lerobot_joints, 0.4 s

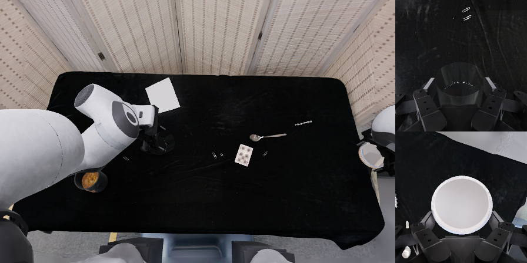R joints -15 -7 -25 -142 -5 135 -9, 358 -542 205, 0 0 -100, -95 -32 0, 82. L joints 11 -1 -18 -150 -47 145 76, 424 144 133, 3 -42 -91, -100 -4 -1, 70. Camera 133 -9 861, 41 2 -91, 4 -100 -1
{"right_j1.pos": -14.9, "right_j2.pos": -7.1, "right_j3.pos": -24.7, "right_j4.pos": -141.9, "right_j5.pos": -4.6, "right_j6.pos": 135.2, "right_j7.pos": -9.1, "right_grip.pos": 96, "left_j1.pos": 10.7, "left_j2.pos": -0.7, "left_j3.pos": -17.8, "left_j4.pos": -149.9, "left_j5.pos": -47.0, "left_j6.pos": 144.7, "left_j7.pos": 76.0, "left_grip.pos": 82}

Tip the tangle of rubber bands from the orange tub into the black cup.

{"right_j1.pos": -14.9, "right_j2.pos": -7.1, "right_j3.pos": -24.7, "right_j4.pos": -141.9, "right_j5.pos": -4.6, "right_j6.pos": 135.2, "right_j7.pos": -9.1, "right_grip.pos": 49, "left_j1.pos": 10.5, "left_j2.pos": -2.4, "left_j3.pos": -17.7, "left_j4.pos": -155.0, "left_j5.pos": -69.7, "left_j6.pos": 138.5, "left_j7.pos": 94.1, "left_grip.pos": 38}
